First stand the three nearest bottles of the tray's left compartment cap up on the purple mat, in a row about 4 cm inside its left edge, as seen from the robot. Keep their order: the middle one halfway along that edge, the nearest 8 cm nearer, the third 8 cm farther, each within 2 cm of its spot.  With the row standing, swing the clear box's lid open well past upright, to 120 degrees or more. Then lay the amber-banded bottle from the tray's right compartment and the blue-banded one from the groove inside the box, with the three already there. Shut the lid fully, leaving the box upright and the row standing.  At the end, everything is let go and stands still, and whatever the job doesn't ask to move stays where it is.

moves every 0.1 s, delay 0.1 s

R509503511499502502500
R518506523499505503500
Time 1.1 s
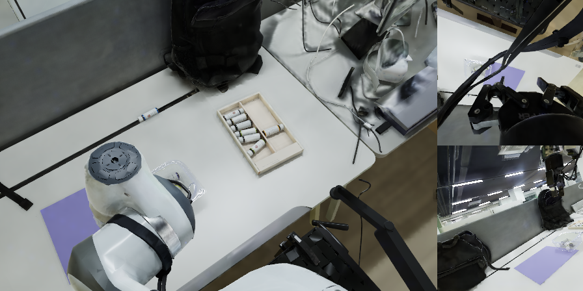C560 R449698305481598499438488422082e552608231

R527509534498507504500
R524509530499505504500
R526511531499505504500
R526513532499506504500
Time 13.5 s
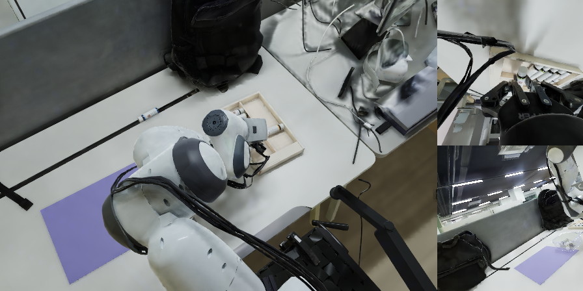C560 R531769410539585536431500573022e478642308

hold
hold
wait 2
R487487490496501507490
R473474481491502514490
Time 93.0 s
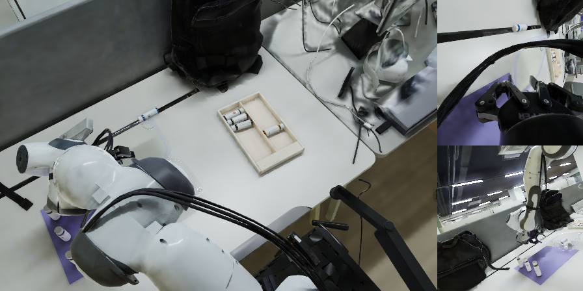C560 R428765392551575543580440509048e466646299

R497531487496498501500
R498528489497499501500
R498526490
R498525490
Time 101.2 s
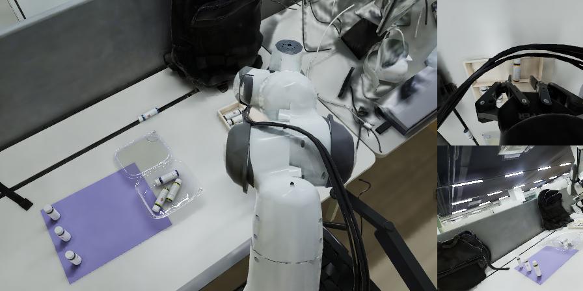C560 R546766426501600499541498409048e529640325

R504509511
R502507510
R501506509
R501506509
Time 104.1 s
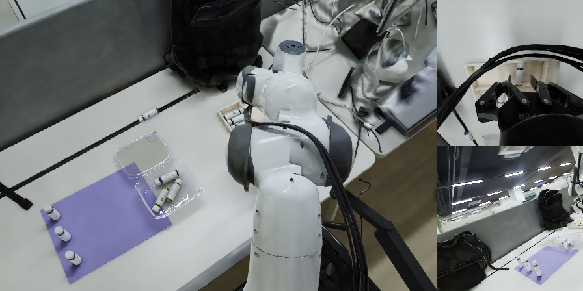C560 R547769429500600499543499410048e529644327

hold
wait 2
R497503499
R495505497
R495512497
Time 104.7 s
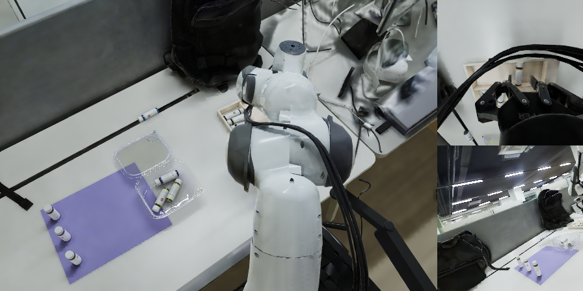C560 R547769428500600499543499410048e529643327

R495518498
R497523501
R498528503
R499528506
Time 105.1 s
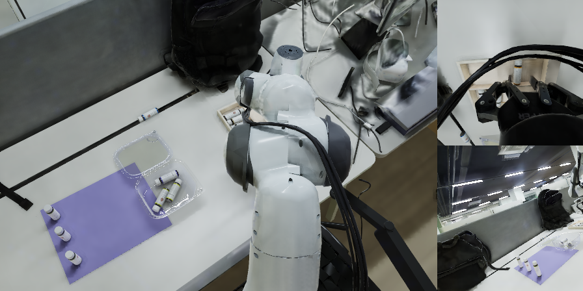C560 R546772426500600498543498410048e529644327

R500528507
R499521508
R499515510
R498510511
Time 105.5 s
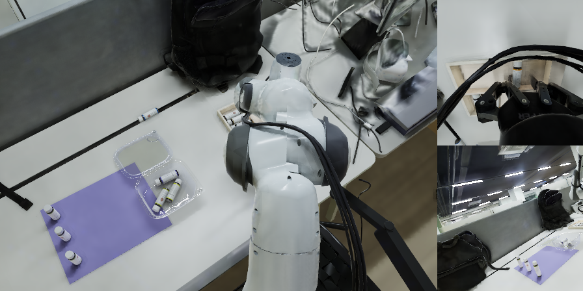C560 R546778424500600498543498410048e529646329

R498507511
R498507511
R498507511
R499507510502501500460
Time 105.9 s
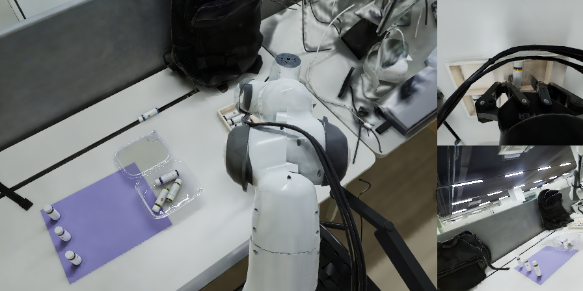C560 R546778425500600498543498410048e529647329

R500506508501501500460
R501505505501501500460
R501502503500501500464
R501500501500500501472
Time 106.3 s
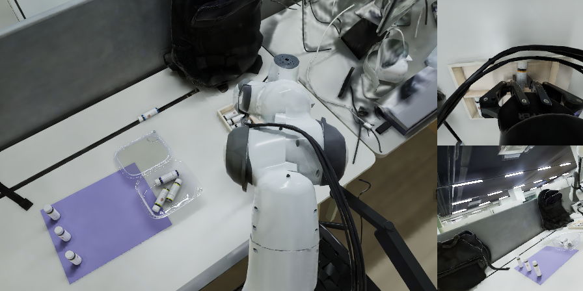C560 R545780427500600500543500410025e529649330

R502500498500500500477
R501500497500500500478
R501500497499500500478
R501500497
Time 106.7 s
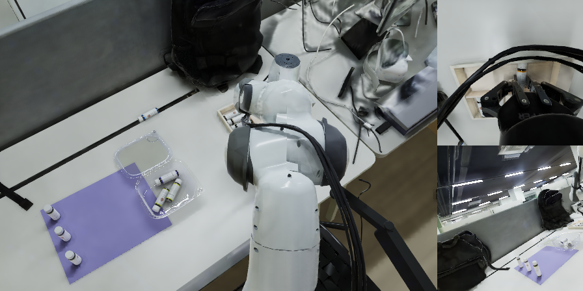C560 R545780428500600500542500409022e529649330

R501500497
R501500497
R501500497
R501490497
R501480497
R501470497
R501461498
R500464498
R500472497
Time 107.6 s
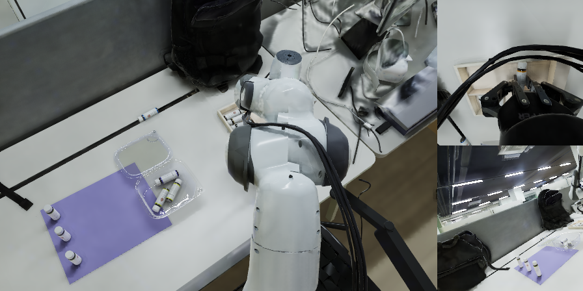C560 R546776428499600500542500409022e529647329

R500481495
R499488493
R499491493
R499490493
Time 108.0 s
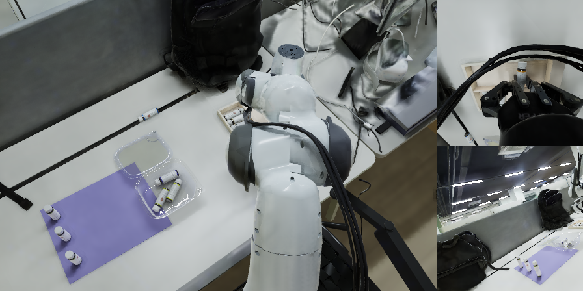C560 R546772429499600500541501409022e530645328

R499490494
R499491495
R499494497
R499498498
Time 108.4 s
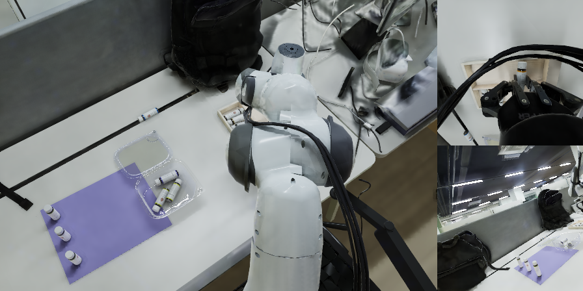C560 R546770427499600500542500409022e530643327

hold
R500502501
R501502502
R502502503
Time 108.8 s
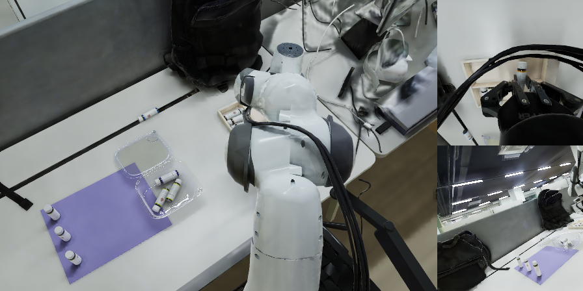C560 R545769427499600499542499409022e529642327

R502502503
R501502503
R500502503
R500502503
R500502503
R500502503
R501502503
R501502503
R501502503
R500501503
R500501502
hold
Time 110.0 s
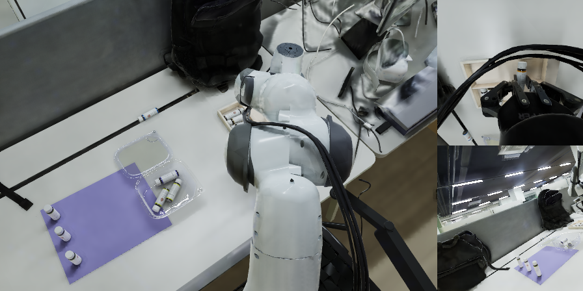C560 R546770427500600499542499409022e529643327

hold
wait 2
R484488491501498500490
R467476481
R456473472500497500490
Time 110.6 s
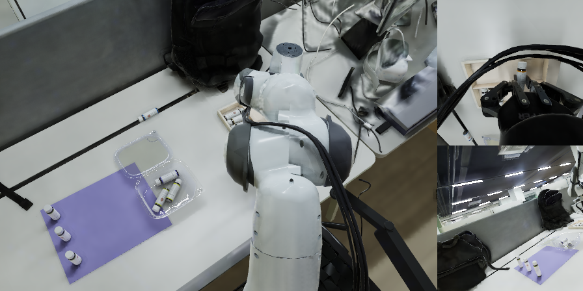C560 R544770427500600500543500410022e528642327

R451472464500496500490
R453474460500496500490
R468480465
R470484464
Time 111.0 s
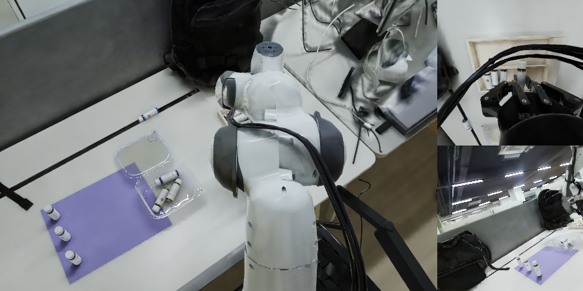C560 R531764423501600500546500411022e523636322

R469486463500498501490
R464486462
R470487467
R468486467500498501490
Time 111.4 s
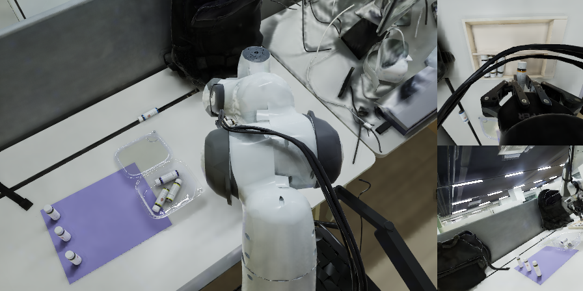C560 R521763416500600500547500412022e519630318

R466486466500497500490
R462486464500497500490
R470487469
R469487468500498501490
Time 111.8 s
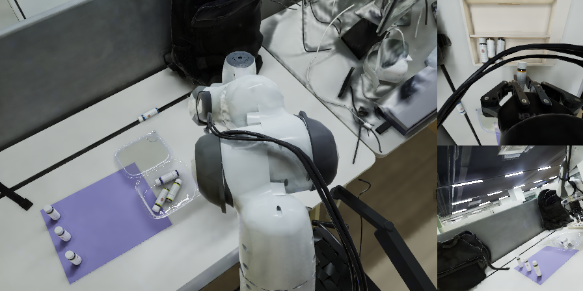C560 R511761410501600500549499413022e516626314

R468488467500497501490
R464488464
R472489469
R470489469501498500490
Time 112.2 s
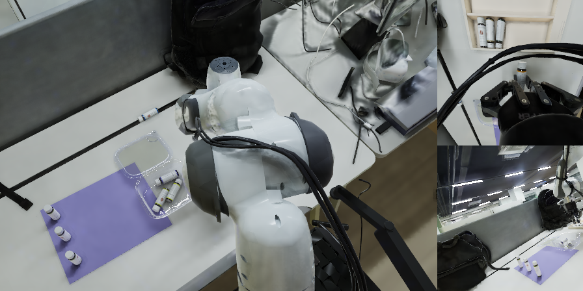C560 R501760403500600499551499414022e513623311

R469489468501497500490
R464489465501497500490
R472489470
R471489469501498500490
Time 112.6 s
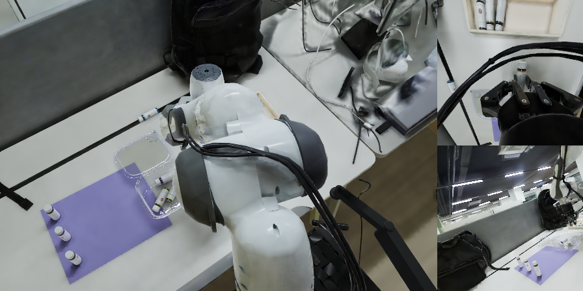C560 R491759397500600499553499415022e510621307

R470489469501498500490
R466490467500497500490
R473491472
R471491471
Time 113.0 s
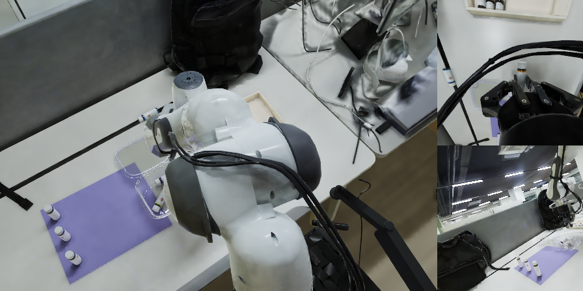C560 R481759390500600499555499417022e507619304

R471492470501498501490
R466492468501497501490
R474492472
R473493471
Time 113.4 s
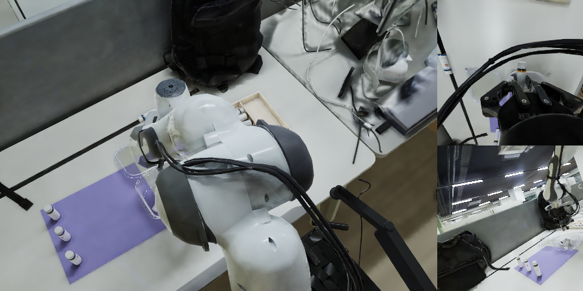C560 R470759384500600499557499418022e505618302

R472494471501498500490
R467496469501497500490
R475495473
R476504475
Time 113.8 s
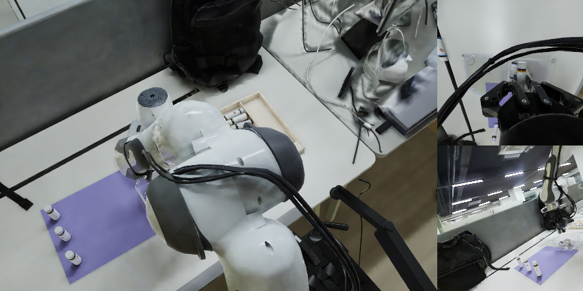C560 R460760378500600499559499419022e502618300

R481511478
R486512481
R491518487
R497521492
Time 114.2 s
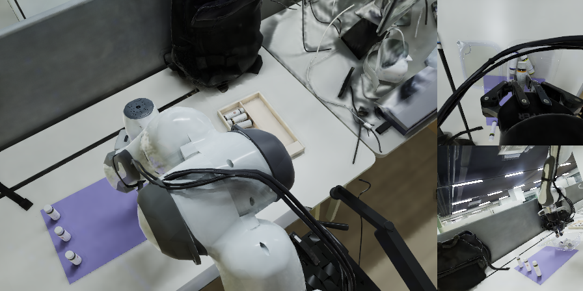C560 R454762372500600499559500420022e499618299

R500521495
R501519496
R501513497
R500509498
